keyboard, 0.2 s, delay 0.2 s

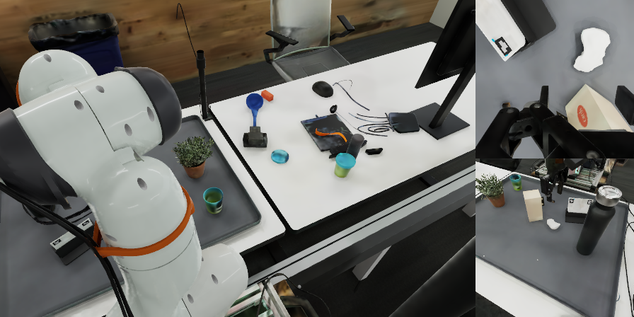R -445 754 582, -2 100 3, -26 -3 96, 71. Camera 892, 0 73 68, 100 0 0

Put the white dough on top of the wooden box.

> a4 f6 w6 x1
